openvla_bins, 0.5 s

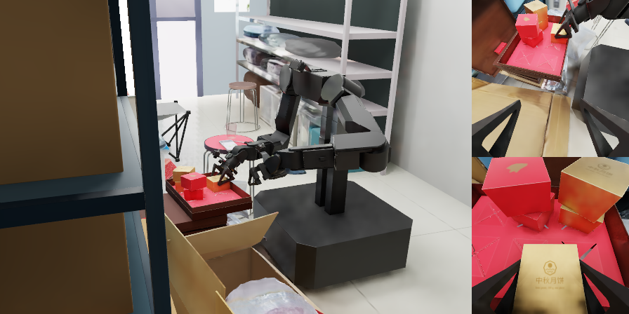R -90 108 2014, -64 75 -15, -47 -23 85, 80. L 94 88 1697, -45 50 74, 77 -20 60, 99. Camera 829, 0 -94 -34

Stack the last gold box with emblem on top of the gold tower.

123 94 118 128 128 127 199 128 128 128 128 128 128 254
